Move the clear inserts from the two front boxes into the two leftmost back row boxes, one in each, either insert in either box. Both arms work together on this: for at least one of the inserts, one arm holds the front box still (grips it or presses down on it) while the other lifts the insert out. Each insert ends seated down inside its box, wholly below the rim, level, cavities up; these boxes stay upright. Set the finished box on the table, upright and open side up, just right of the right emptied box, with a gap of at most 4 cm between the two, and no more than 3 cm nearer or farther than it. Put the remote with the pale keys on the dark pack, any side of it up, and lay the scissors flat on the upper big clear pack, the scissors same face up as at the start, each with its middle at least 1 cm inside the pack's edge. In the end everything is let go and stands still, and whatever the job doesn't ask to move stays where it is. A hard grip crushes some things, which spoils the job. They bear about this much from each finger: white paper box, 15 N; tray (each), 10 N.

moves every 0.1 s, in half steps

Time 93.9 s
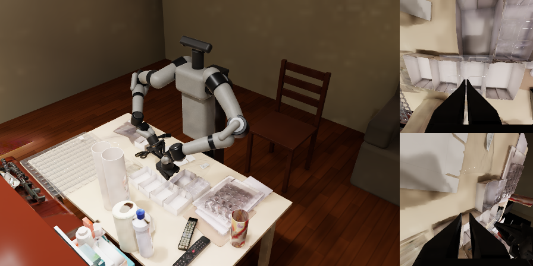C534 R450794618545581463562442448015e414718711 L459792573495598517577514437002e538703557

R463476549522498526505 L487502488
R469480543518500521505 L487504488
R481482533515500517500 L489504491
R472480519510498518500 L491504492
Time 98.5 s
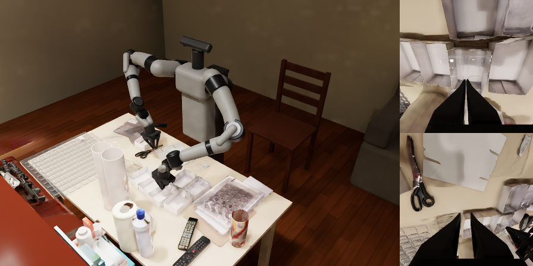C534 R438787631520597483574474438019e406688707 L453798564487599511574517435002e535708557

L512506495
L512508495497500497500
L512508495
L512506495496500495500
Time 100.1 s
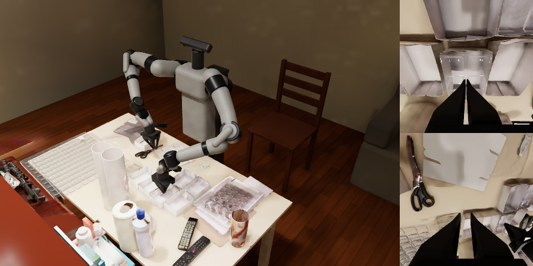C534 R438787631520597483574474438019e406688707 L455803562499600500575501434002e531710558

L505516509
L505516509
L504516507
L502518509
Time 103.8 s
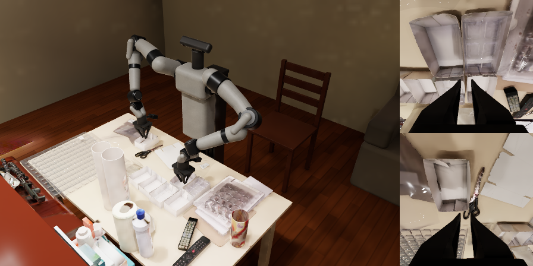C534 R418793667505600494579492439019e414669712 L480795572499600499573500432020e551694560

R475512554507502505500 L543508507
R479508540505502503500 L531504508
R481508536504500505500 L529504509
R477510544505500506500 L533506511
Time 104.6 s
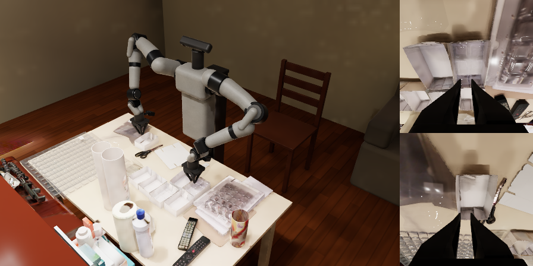C534 R412795678502600498580497439019e416667712 L491796574500600499573500432020e558689563

R492504518 L511504504
R490504519 L512504505
R490504519503500503500 L511504504
R490504519 L510502502
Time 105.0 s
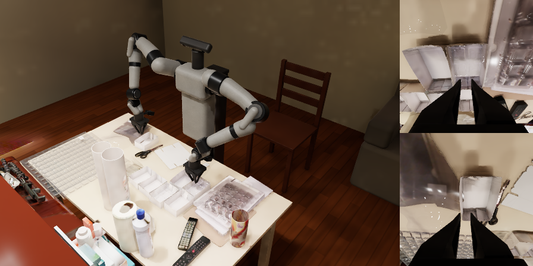C534 R411795680501600499580499440019e416667712 L493796575500600499573500432020e558688564

R493506519 L511502504
R495506518 L510504505
R495504512 L505504503
R497502508 L503502503
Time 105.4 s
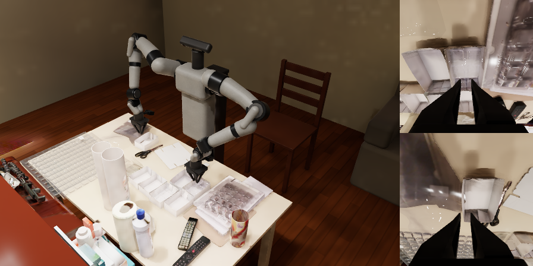C534 R410796681501600499580499439019e416666712 L494796575500600499573500432020e559688564

R497502508
R497502508
R497502508
R497502505
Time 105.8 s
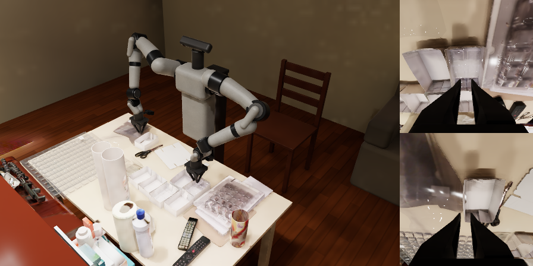C534 R410796682500600499579499439019e416666712 L494796575500600499573500432020e559688564

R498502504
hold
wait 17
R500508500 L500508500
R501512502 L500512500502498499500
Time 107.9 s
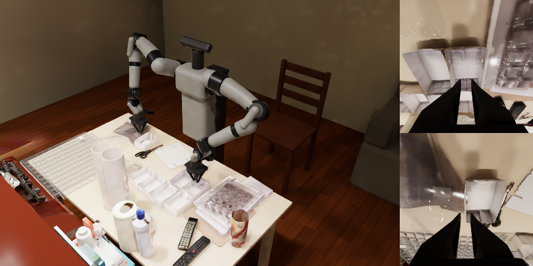C534 R410796683500600500579500439019e416666712 L494797575500600499573500432020e559688564

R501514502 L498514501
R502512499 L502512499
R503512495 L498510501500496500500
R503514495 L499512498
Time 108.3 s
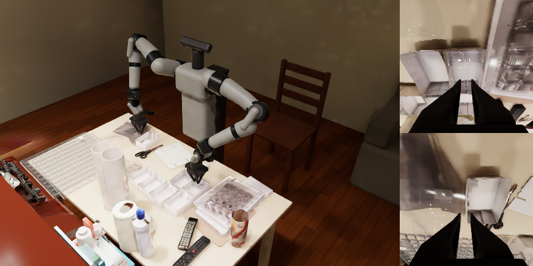C534 R410798684500600500579500439019e415667712 L495798576500600500575500433020e559689564

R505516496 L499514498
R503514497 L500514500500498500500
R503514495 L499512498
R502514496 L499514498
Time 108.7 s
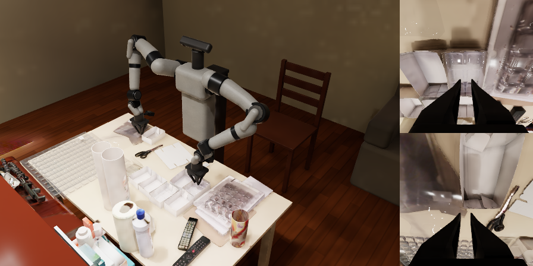C534 R410800685500600500579500439019e415669712 L495800576500600499576499434020e559690564

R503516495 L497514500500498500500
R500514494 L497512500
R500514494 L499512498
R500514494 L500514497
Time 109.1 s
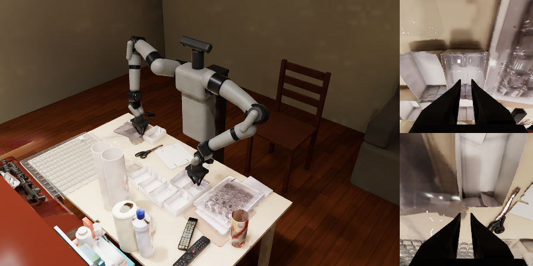C534 R411802685501600500579499439019e414671712 L495802576501600500576499435020e559692564

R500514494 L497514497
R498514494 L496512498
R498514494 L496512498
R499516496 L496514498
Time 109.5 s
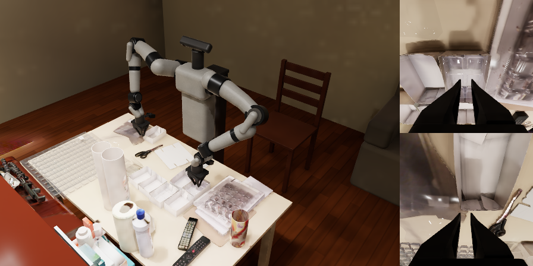C534 R411804685501600500579499439019e413672711 L496804576501600500576499435020e558693564

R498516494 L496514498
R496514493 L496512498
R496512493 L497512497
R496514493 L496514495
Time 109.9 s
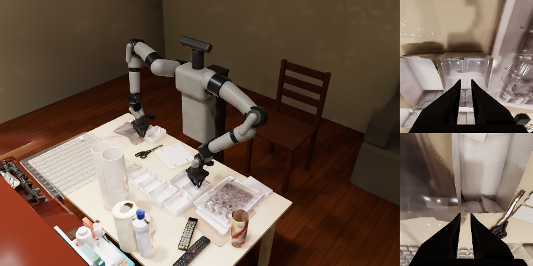C534 R411805685501600500579499439019e413674711 L496806576501600500576499435020e558694563

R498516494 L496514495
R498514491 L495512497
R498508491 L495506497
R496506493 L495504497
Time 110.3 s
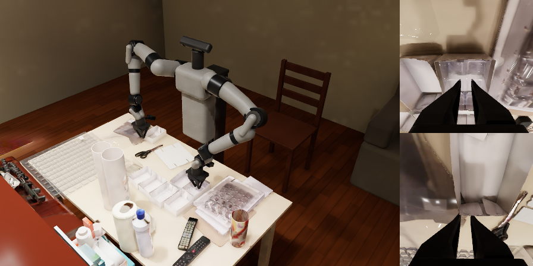C534 R412807685501600500579499439019e412675711 L496808576501600500576499435020e557696563

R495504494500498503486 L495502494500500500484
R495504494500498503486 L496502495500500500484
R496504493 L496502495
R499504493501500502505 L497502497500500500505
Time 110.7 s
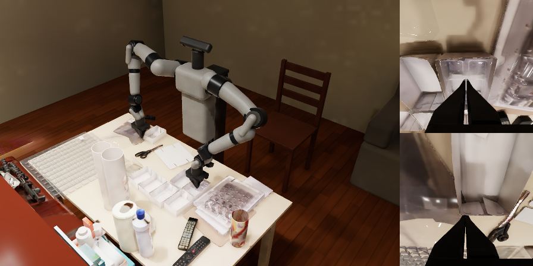C534 R411807685500600500579500439000e412676711 L495808576501600500576499435001e557696563

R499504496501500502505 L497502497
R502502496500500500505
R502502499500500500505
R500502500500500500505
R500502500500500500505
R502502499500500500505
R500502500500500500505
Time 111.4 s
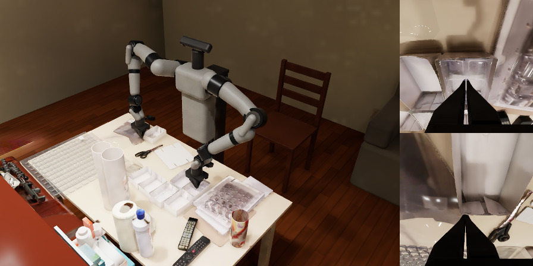C534 R410807685499600501580501439000e412676711 L495808576501600500576499435001e557696563

R500498500500500500515
R500492500500500500515
R503490500500500500508
R503490500
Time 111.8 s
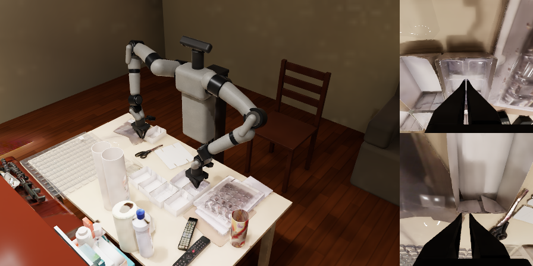C534 R411807684500600500580500440014e412675711 L495808576501600500576499435001e557696563

R498488504
R498488504
R503488503502498499500
R504488505
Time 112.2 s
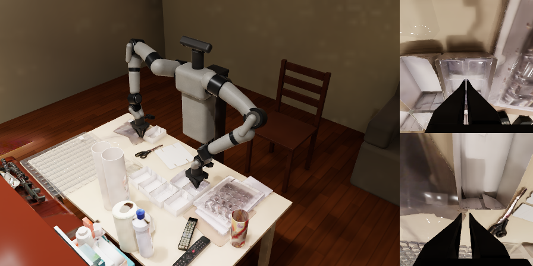C534 R410804684499600500580501440014e413673711 L495808576501600500576499435001e557696563

R503488503
R501490504
R505490506499500498507
R509490508499500498507
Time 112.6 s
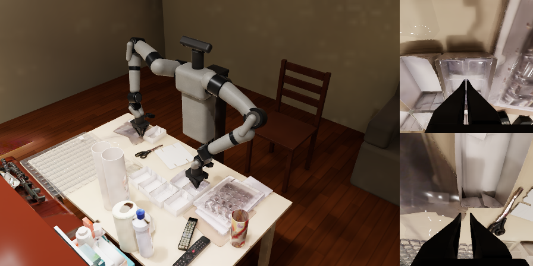C534 R411802685500600501580501440019e413672711 L495808576501600500576499435001e557696563

R508490509
R504492505
R504492505
R505492506
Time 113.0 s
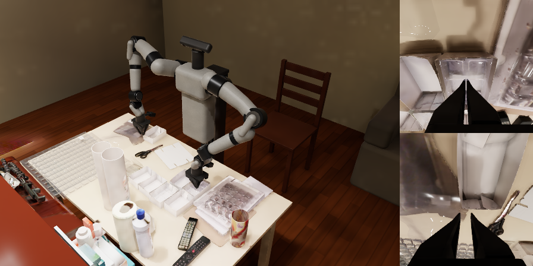C534 R412801686500600501580501440020e414670712 L495808576501600500576499435001e557696563

R505494506
R507496508
R509498508
R508498509
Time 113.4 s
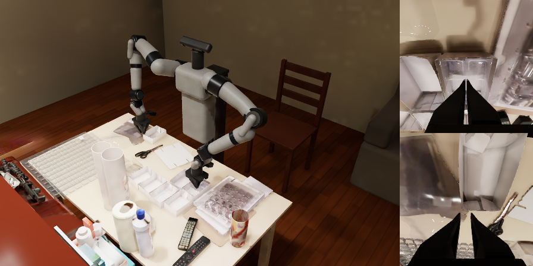C534 R412800688499600501580501440020e415669712 L495808576501600500576499435001e557696563

R508500509
R508500509
R509500511
R509500511
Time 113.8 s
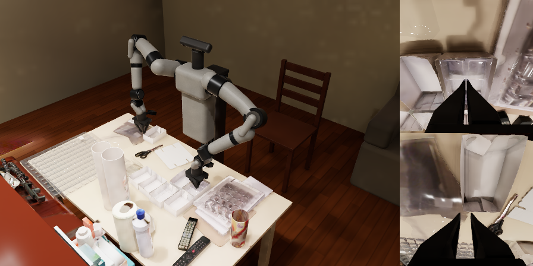C534 R413800689499600500580501440020e416668712 L495808576501600500576499435001e557696563

R511500512
R511500512
R511500512
R509500511
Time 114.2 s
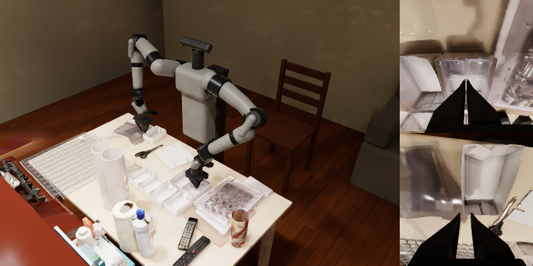C534 R414800691499600500580501440020e416667712 L495808576501600500576499435001e557696563

R509500511
R509500511
R511502512
R511502512
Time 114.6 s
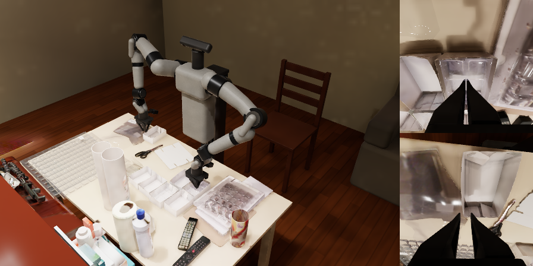C534 R415800692499600500580501440020e416667712 L495808576501600500576499435001e557696563

R509500513
R509500516
R508500515
R509502513
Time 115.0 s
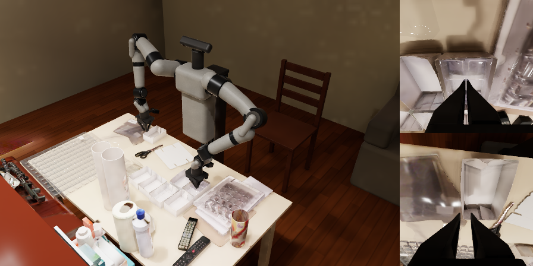C534 R416800693499600500580501440020e417666712 L495808576501600500576499435001e557696563

R509502513
R509502516
R507500517
R506500519
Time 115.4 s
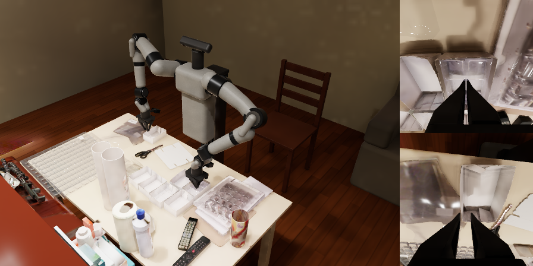C534 R418800695499600499580500440020e417666713 L495808576501600500576499435001e557696563

R506502519
R505502517
R505504514
R505506514
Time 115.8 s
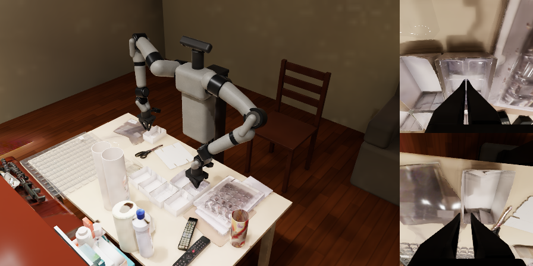C534 R418800697499600499580501440020e417666713 L495808576501600500576499435001e557696563

R506510516
R508510515
R506510513
R508510509
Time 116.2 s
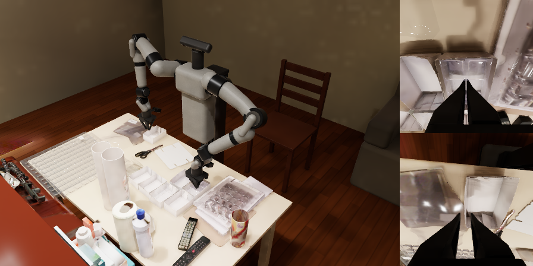C534 R419802699498600500580501440020e417667712 L495808576501600500576499435001e557696563

R508512509
R509512511
R508512509
R505512506
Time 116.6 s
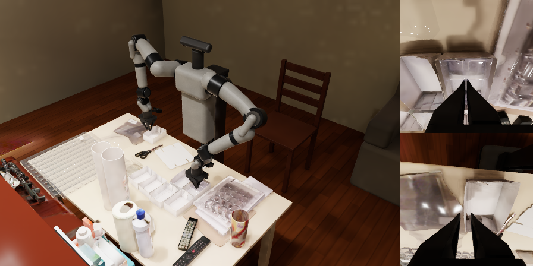C534 R420803700499600500580501440020e416668712 L495808576501600500576499435001e557696563

R504514505
R503514503
R503514503
R501514504
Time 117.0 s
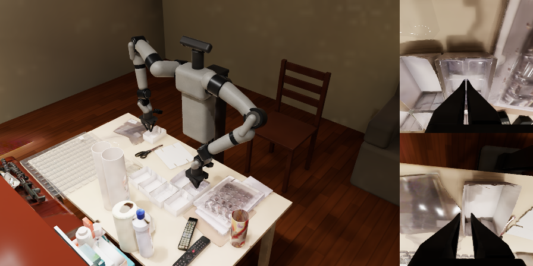C534 R421805700500600500580500440020e415670712 L495808576501600500576499435001e557696563

R501514504
R501514504
R500512503
R497508503
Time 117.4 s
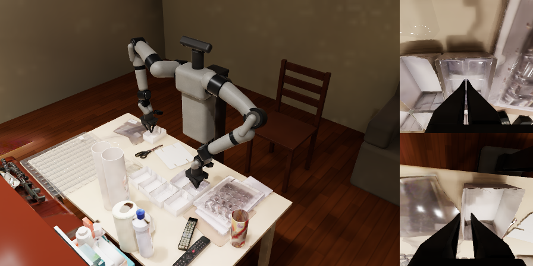C534 R421807701500600500580500440020e415672712 L495808576501600500576499435001e557696563

R497504503
R497502503501498502484
R498502504501498502484
R500502503
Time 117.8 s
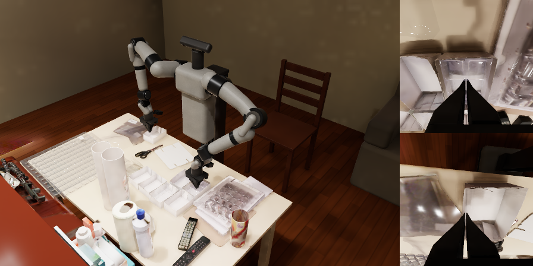C534 R421807701500600500580500441001e415672712 L495808576501600500576499435001e557696563

hold
hold
hold
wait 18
R500478500 L500492500
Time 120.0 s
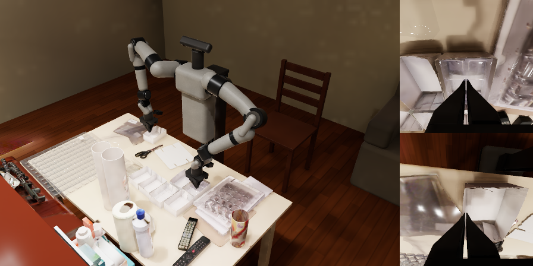C534 R421807701499600500581501441001e415671712 L495808576501600500576499435001e557696563

R500454497 L500482500
R504444486 L498476501
R503446476 L500474497
R513464451 L502468499
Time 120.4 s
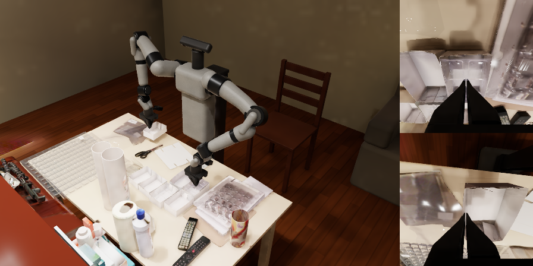C534 R422797698499600501581501441001e419664713 L494803576500600500576500435002e558693563

R518480439 L503460500
R522492428499502498500 L503456500
R523498424 L503456497
R514502443 L503472500
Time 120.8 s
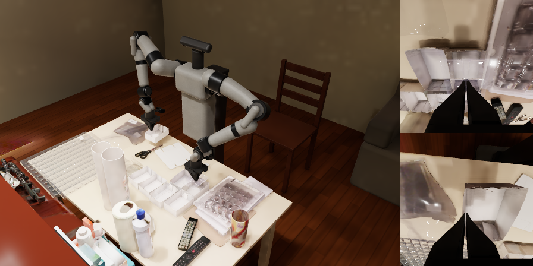C534 R426795686500600502580501440001e418664713 L494795576500600500576500435002e560687564

R516502443 L496480493497500497500
R520502438 L492480488499498496500
R520500438 L488482489
R521500439 L482490479497498497500
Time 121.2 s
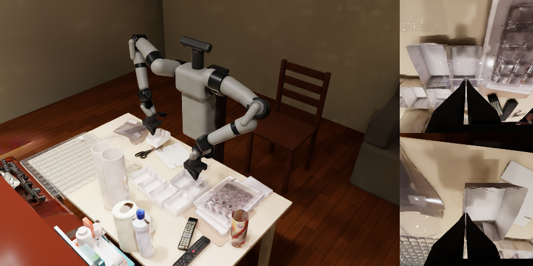C534 R429796676500600502580501440001e416669712 L494792574503600500577498436002e559685564

R521502436 L480496477498498491500
R527500415496502498500 L472498468498498491500
R519500443 L481498482
R519500449 L484500485500500497500
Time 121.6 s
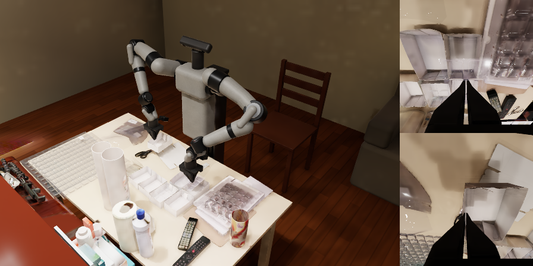C534 R433796665499600502579502439001e413675711 L490791569508600499578493438002e556688562

R523500438 L481500482500498494500
R530498415e477542464 L473500473498498494500
R523498445e486520469 L480498483
R500500439495498504500 L487500488499500496500
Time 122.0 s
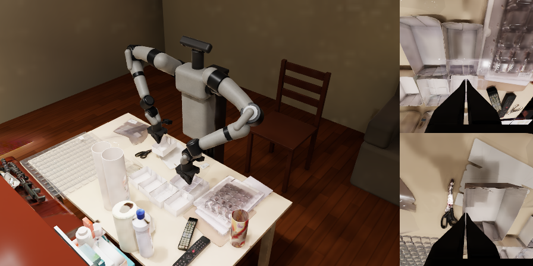C534 R439796655502600502579500439001e409681706 L487791565511599499579490439002e552690560

R497500423497500505500 L485500483499498493500
R522500419 L477500477498498494500
R519502452 L482498486
R516504454 L488498489500500497500
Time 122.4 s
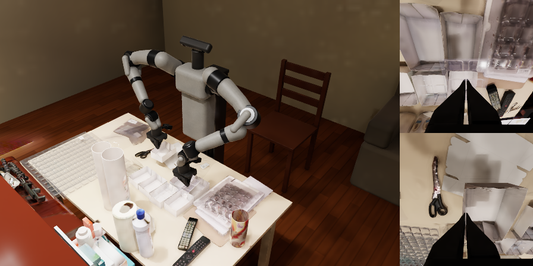C534 R440795642500600501580501440001e406688700 L485792562515599498579487440002e549692559

R519506443e483532454 L488500486502500496500
R525504422e481538439 L482498479499498496500
R513498446 L485498489
R512498447 L488500492
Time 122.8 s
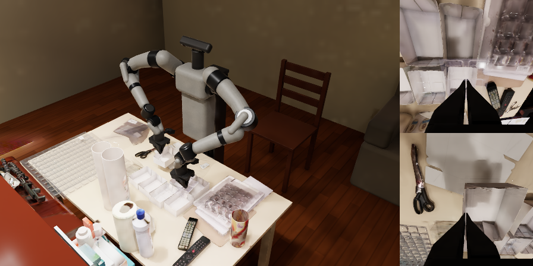C534 R444796632500600501580500440001e403695691 L482792559518598499579485441002e546694558

R515502439 L487500488500500497500
R522502422496502498500 L484500482499500496500
R527508428 L481500485
R525518444 L482502489499500498500
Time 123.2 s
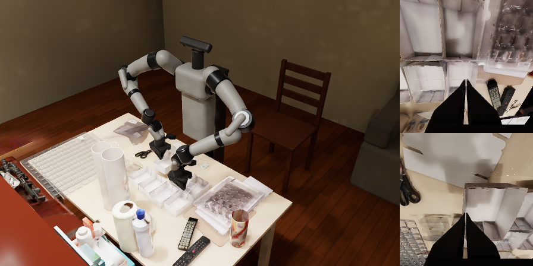C534 R447797619499600500579501439001e402702683 L480792556520598498579483441002e544696557

R520514459 L488502492
R514522474 L489502494
R507530481 L489502491
R505530485 L489502494
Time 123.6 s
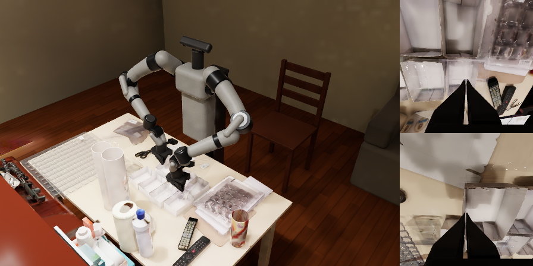C534 R449801614500600501579500439001e403708678 L478793554520598498579482442002e542697557

R507522483 L492502497
R505516488 L494502500
R503514492 L495502497
R500514494e501504489 L495504497
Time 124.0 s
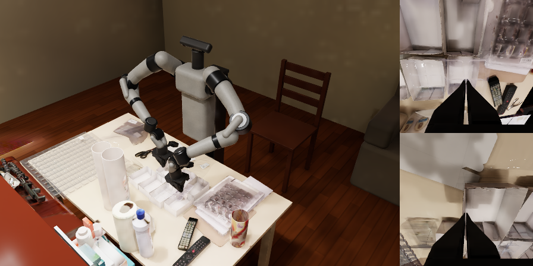C534 R450804613500600501579501439001e403710677 L477793553520598498579482442002e541697557

R500514494 L493504498
R503512495 L494502500
R502510490 L496502498
R502512493 L495502497
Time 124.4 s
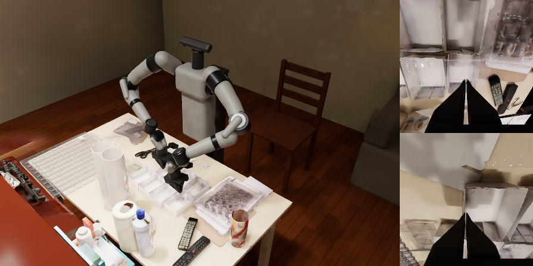C534 R449806613499600501579501439001e404711676 L476793552520598498579482442002e540698556

R503510495 L496502498
R503506495
R502504496
R502504496
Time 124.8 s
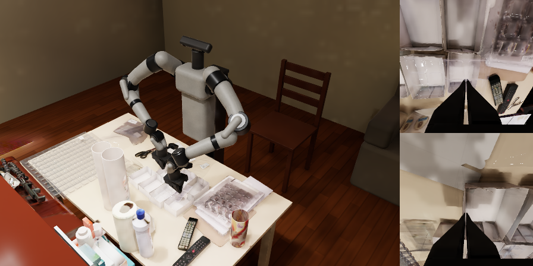C534 R449807612499600500579501439001e404711675 L476793552520598497579482442002e540698556

R502504496
R502504496
R500504497
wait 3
L500506497502506499500
